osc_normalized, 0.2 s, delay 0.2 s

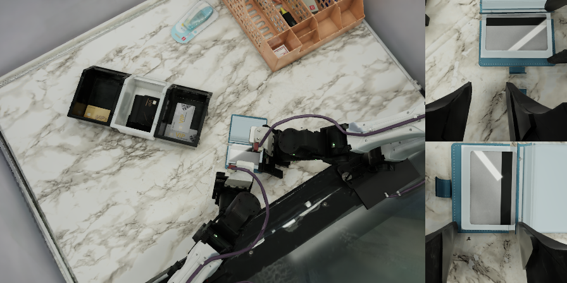R 172 -45 27, 46 58 -67, 78 -62 0, 69. L 161 65 50, 69 -52 -51, -62 -78 -5, 39. Camera 49 195 1062, 22 -14 -97, -53 -85 0

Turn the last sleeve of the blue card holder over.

[0.000, 0.000, 0.000, 0.000, 0.000, 0.000, -0.59, -0.010, -0.023, -0.025, -0.004, -0.007, -0.002, 0.14]
